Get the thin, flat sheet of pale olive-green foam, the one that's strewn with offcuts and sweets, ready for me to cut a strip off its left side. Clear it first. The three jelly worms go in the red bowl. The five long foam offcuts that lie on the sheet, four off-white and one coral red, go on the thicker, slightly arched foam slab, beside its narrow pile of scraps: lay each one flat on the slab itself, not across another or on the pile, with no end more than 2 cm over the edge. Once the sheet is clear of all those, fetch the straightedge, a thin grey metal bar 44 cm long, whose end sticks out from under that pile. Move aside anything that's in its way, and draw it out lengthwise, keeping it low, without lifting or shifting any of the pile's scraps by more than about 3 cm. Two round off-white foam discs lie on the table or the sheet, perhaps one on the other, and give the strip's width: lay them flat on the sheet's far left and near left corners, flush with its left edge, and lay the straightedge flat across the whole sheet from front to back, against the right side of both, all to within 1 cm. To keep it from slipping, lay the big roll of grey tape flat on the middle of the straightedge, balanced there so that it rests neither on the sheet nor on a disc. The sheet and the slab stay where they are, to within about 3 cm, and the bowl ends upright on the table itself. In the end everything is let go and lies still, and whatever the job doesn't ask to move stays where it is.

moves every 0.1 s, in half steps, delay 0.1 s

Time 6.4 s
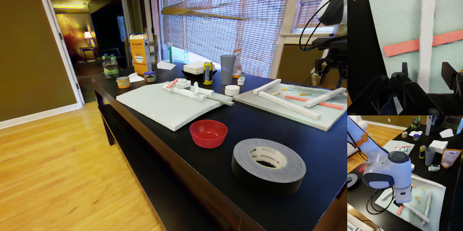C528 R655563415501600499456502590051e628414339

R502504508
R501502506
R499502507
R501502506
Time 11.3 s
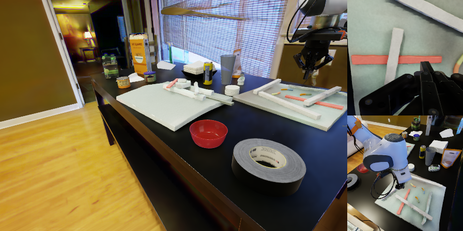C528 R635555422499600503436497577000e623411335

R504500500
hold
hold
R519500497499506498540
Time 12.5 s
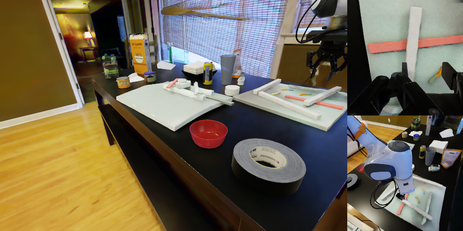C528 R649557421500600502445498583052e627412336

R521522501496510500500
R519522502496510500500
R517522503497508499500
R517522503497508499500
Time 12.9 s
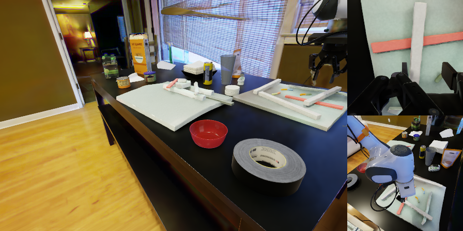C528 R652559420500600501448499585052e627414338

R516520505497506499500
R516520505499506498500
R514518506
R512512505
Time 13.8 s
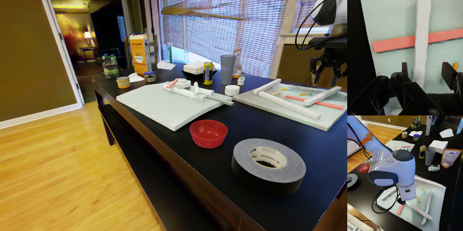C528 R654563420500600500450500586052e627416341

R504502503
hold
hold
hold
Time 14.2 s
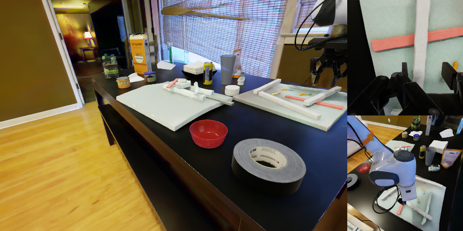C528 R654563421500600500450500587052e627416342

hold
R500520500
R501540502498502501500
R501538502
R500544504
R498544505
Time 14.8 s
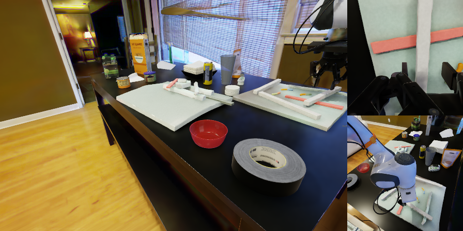C528 R655567420501600499452501588052e627418344

R496542506
R497538504
R497528504
R497524504
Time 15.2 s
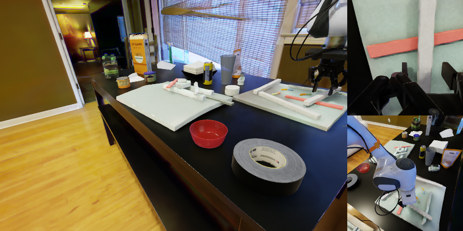C528 R655573420501600499453501588052e627422348

R496520504
R495520503
R495520503
R495520503
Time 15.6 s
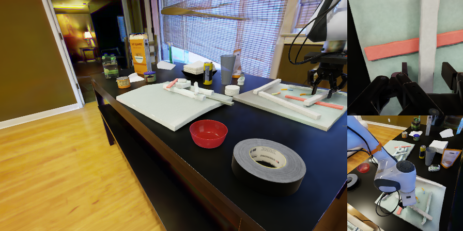C528 R655576420501600499453501588052e627423350

R496514502
R496508502
R495504503
R495502503
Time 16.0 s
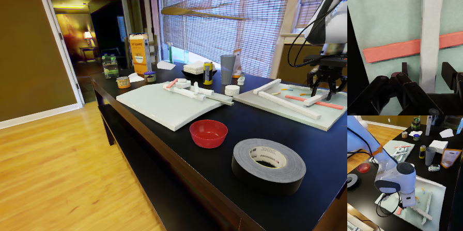C528 R655578420501600499453502588052e628425351

R495500503
R496500502
hold
hold
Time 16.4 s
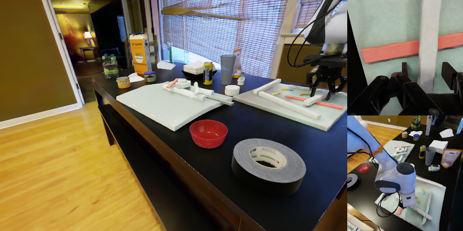C528 R655578420500600499451501587052e628425351

hold
R497500499500502500460
R497500499502502499460
R497500499502502499460
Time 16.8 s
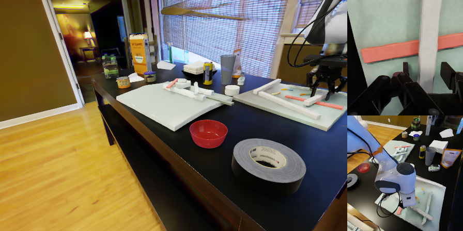C528 R655578421500600500451500587044e628425351

R499500498500500500461
R500500496500500500471
R500500496500500500480
R500500496500500500482
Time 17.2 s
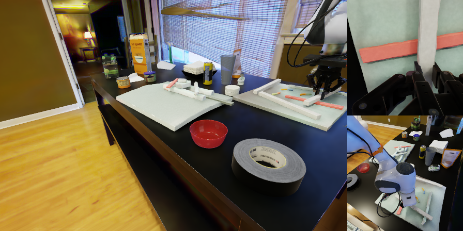C528 R654578421500600500451500587018e628425351

R500500496500500500482
R500500496500500500482
R500500496
hold
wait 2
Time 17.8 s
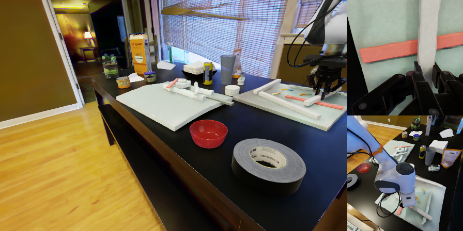C528 R655578421500600500451500587018e628424351

hold
R499480498
R499458498
R488416499500498500490
R479378499498494501490
R443364497496482502490
R412366494496474500490
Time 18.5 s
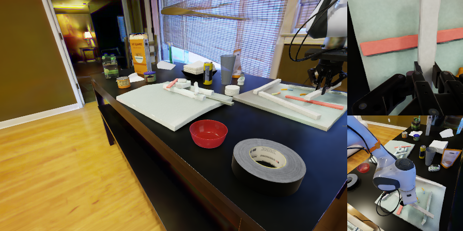C528 R654570423500600502449499586018e627421347

R395398491496472500490
R394432488495472498490
R403458488495474498490
R409476492494474496490
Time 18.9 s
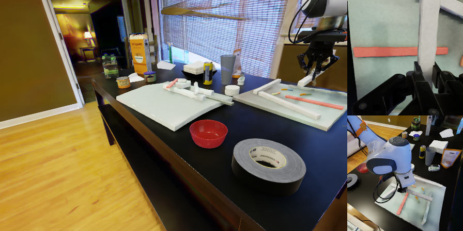C528 R638556424499600502435497576018e624413337

R409484496494472496490
R408486499496470496490
R407484501496470497490
R408484503496468497490
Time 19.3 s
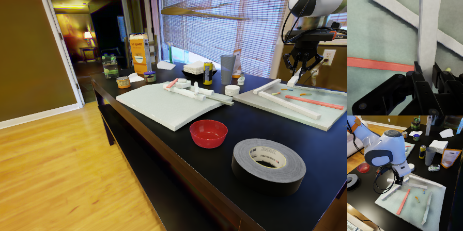C528 R624556424499600502425498566018e620412336

R411484509496468497490
R412484512496466497490
R411484515496466496490
R411488515496466496490
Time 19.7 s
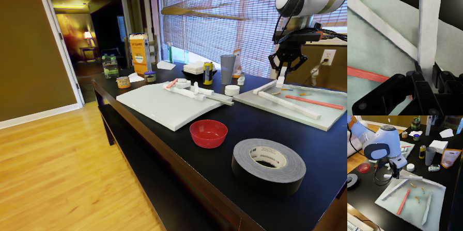C528 R609555424498600502415497553018e617412335

R410492517496466496490
R410496517496466496490
R412500521495466494490
R412502521495464494490
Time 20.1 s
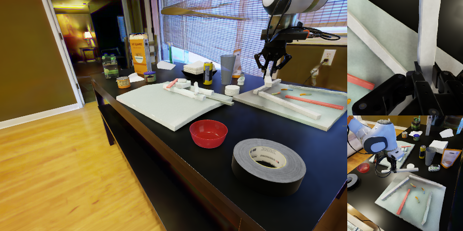C528 R594553425497600502408497538018e613413335

R410502522496464493490
R411502524496466493490
R410502525496466493490
R410504525496466493490
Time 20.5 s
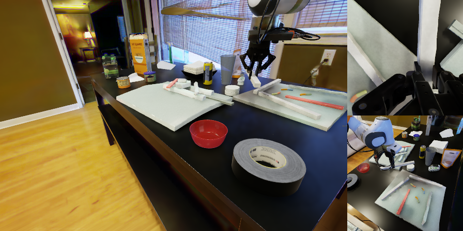C528 R579553426497600502402497522018e609415337

R410504525496466493490
R410504525496466493490
R410504525496466493490
R410504525496466493490
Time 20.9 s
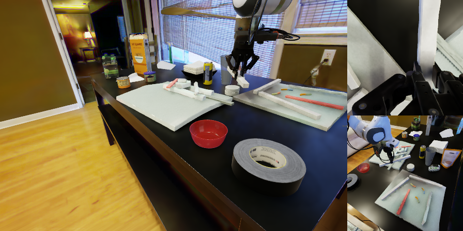C528 R565553427497600502400497505018e605418339

R410506525496466493490
R408506525498466492490
R408506525498466492490
R408506525498466492490
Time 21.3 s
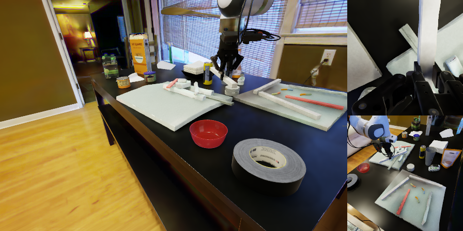C528 R550553429496600501401496488018e600422342

R406506526498464492490
R409508527498466492490
R407508528498466492490
R407508528500466491490
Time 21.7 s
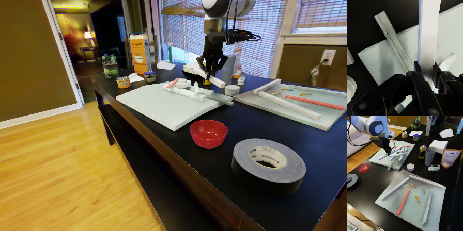C528 R535553430496600501404496472018e595426345

R407510528500466491490
R407514528500466491490
R407518528500466491490
R411520528500468491490
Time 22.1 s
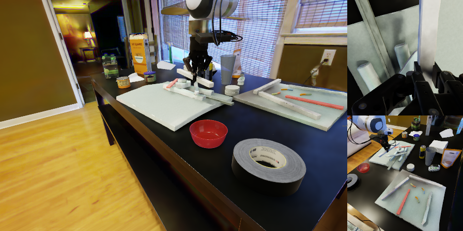C528 R521553431496600500410496456018e590433347

R418528527500470491490
R422536527500472491490
R435542527502476490490
R446544527502480490490
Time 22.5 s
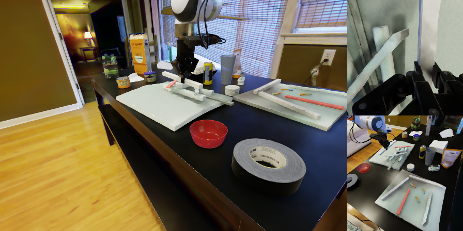C528 R508555432496600499418496443018e584442350

R456556524502484490490
R460562522502484490490
R473552518502488490490
R481554516503492492490
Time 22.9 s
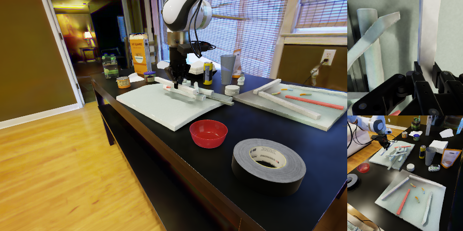C528 R501562434496600499423496436018e580452353

R491550513503494492490
R495548513503496492490
R497544513503496492490
R496538511503496492490
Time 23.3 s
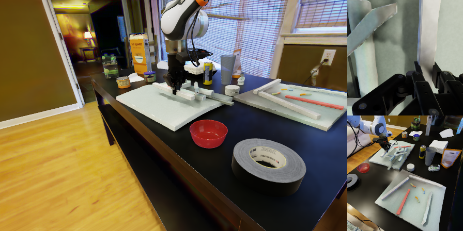C528 R499569434497600498424496435018e578458354

R496532511503498492490
R496528511505498491490
R498528510505498491490
R499528507505498491490
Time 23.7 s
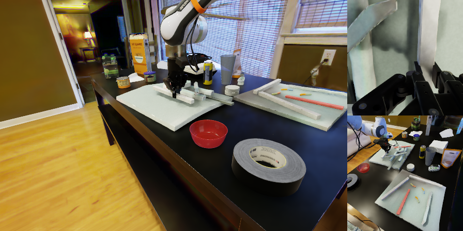C528 R499573435497600498424496435018e577462355

R502528508505498491490
R502522508505498493490
R501516511505498493490
R501510511505498493490
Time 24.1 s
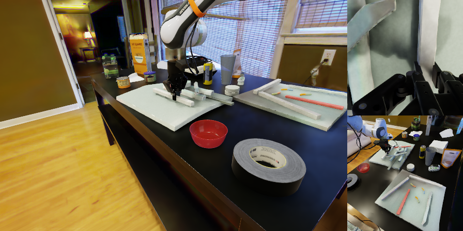C528 R499575434497600498425496434018e577464355

R499508512505498493490
R501508511505498493490
R500510509505498493490
R501510506504500494514
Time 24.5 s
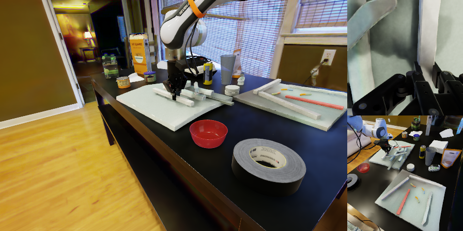C528 R499575435497600498425497434018e577465355

R502508504502500495513
R504502503502502495513
R505498502500502496505
R504496500
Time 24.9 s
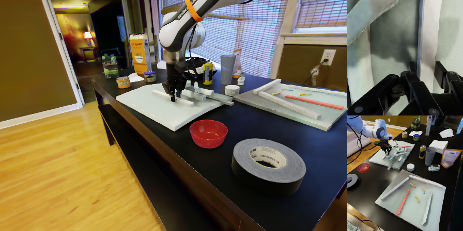C528 R498577436499600500426499433031e576467355

R504496498
hold
hold
hold
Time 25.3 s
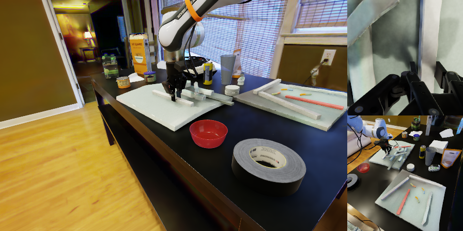C528 R499576436500600500425500434030e575467355

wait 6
R501480497
R501460497
R524426495
R549396491
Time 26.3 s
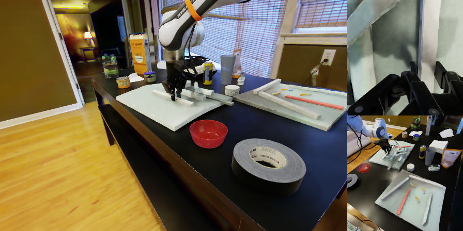C528 R499575436500600500425500434030e576465354

R580404485498500501516
R603422478497500499516
R613446471497500499513
R611468467
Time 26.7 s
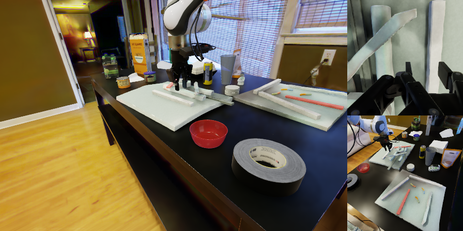C528 R507563437501600500423501436044e580453354

R608480467500494504500
R607484467500494504500
R607486469501494506500
R606484470501494506500
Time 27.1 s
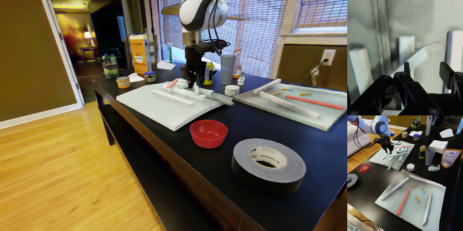C528 R523562435503600499423501437046e587442352

R604484471503494505500
R601482470504494507500
R599482471504494507500
R598482472502494508500
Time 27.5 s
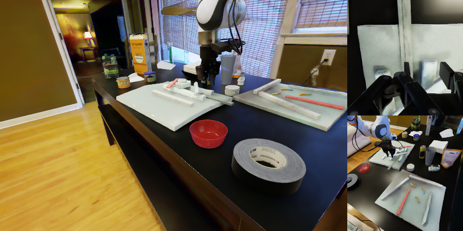C528 R538562433503600499423502437046e594434351

R596482473502496508500
R595482475502496508500
R593482476502496508500
R591482477504496509500
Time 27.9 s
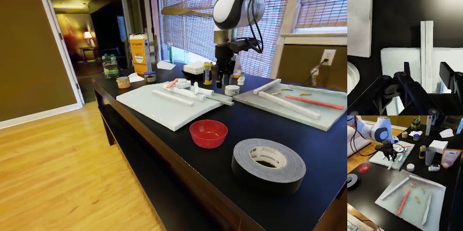C528 R554562431504600498423502437046e601428349

R590480478504496509500
R590480478504496509500
R590480478504494509500
R590480480504494509500
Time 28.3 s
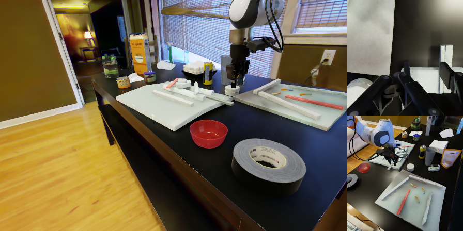C528 R568562429503600498422501437046e606423347

R590482480504496509500
R590482483506496508500
R590482483505496506500
R588482483505496506500
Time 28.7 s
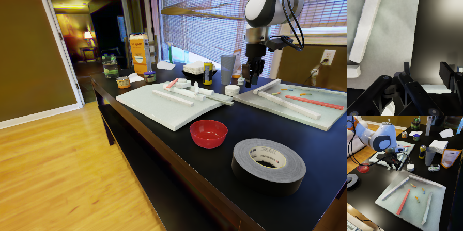C528 R584562427503600497422501437046e612420344

R587480486506496508500
R587480486506496508500
R588482488506496508500
R590482487508496507500
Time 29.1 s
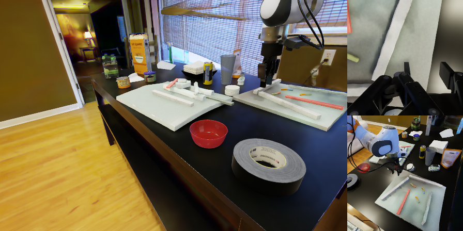C528 R598562425503600497422500438046e617417343

R588482488508496507500
R588482488507496505500
R588482488507494505500
R587482491507494505500
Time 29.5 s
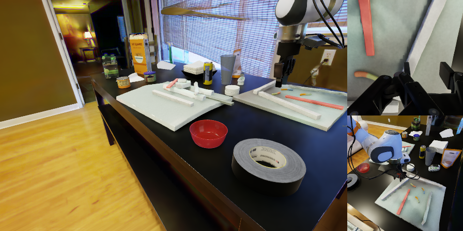C528 R613562422502600496421500438046e622416341

R588482492508496507500
R588486492508496507500
R589488494509496505500
R584490494509496505500
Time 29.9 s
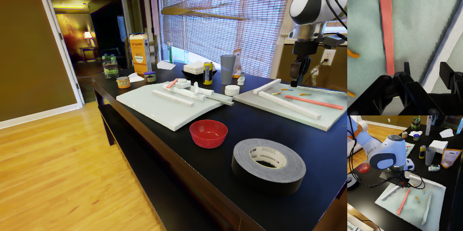C528 R628562420502600496421499438046e626415340

R556488497509496505500
R547496499509496505500
R537502502509494505500
R535506503509494505500
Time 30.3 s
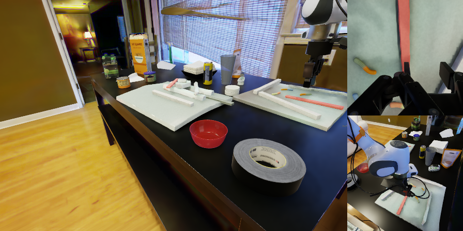C528 R638563419502600496421499439046e630415340

R531508505509496505500
R529510508509496505500
R523512511508496503500
R521510510508496503500
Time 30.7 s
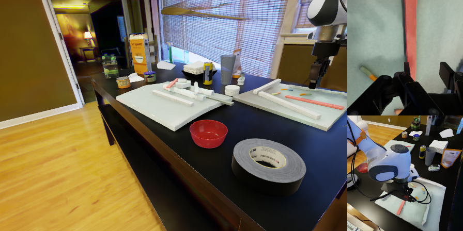C528 R643564417501600496421498439046e632415340

R517510512508496503500
R513508513508494503500
R512510514508494503500
R508512516508496503500
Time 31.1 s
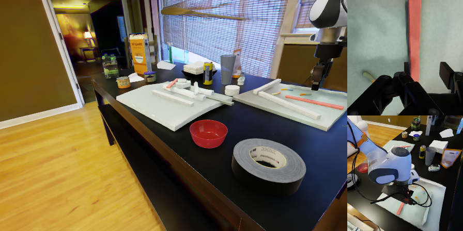C528 R645566417501600496421498439046e632416341

R506510517509496505500
R504506518509496505500
R504502518508496503500
R503500519510496502500
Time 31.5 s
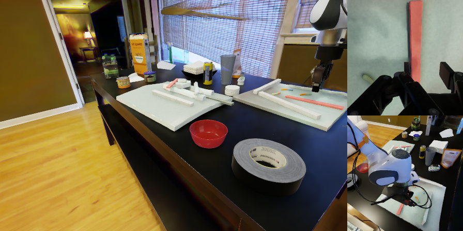C528 R646567416501600496421498439046e633416341

R501498520510496502500
R500500513508496503500
R499500507
hold
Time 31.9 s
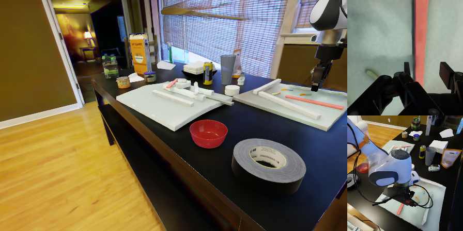C528 R647567419500600499422500438046e633416342

hold
R496500497
hold
hold
